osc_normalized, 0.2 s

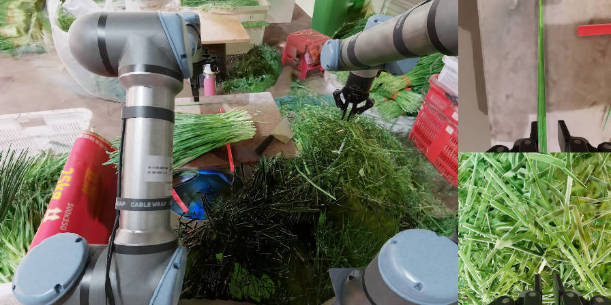R 570 -400 96, -1 0 -100, -57 -82 0, 15. L 783 143 41, 0 0 -100, -100 -9 0, 23. Camera -188 23 658, 72 -1 -69, -1 -100 0

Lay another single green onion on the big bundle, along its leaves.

[0.000, 0.000, 0.000, 0.000, 0.000, 0.000, 0.66, -0.003, 0.001, 0.004, 0.000, 0.000, 0.000, 0.49]
